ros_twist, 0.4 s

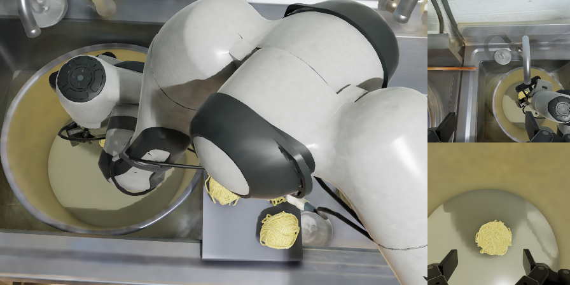R 428 199 -127, 21 6 -98, 42 -91 4, 86. L 350 355 385, 46 0 -89, -3 -100 -2, 89. Camera -39 -14 950, 38 1 -92, 3 -100 0

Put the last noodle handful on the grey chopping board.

right_twist: {linear: {x: 0.018, y: 0.001, z: -0.087}, angular: {x: 0.00, y: 0.00, z: 0.00}}
right_gripper: {position: 0.086}
left_twist: {linear: {x: 0.000, y: 0.000, z: 0.000}, angular: {x: 0.00, y: 0.00, z: 0.00}}
left_gripper: {position: 0.090}
